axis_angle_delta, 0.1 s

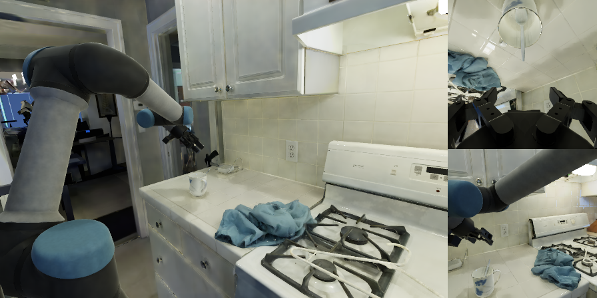R 606 303 227, 40 -58 -71, 82 57 0, 85. Camera -85 -446 443, 74 64 -21, 65 -76 -6

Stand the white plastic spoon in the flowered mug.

position: -0.1 0.2 0.0; rotation: 0.56 -0.56 0.61 0.1; gripper: 8.5
